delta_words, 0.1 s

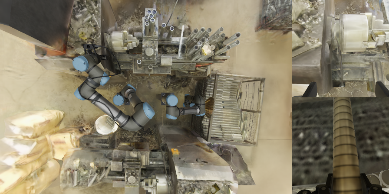R 939 1694 -234, 72 69 -11, 18 -3 98, 44. L -352 787 301, 0 87 50, 100 0 0, 87. Camera 2141, 0 100 -4, 100 0 0

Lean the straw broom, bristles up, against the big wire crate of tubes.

R away 2 ccw 1 tipleft 1 close 40
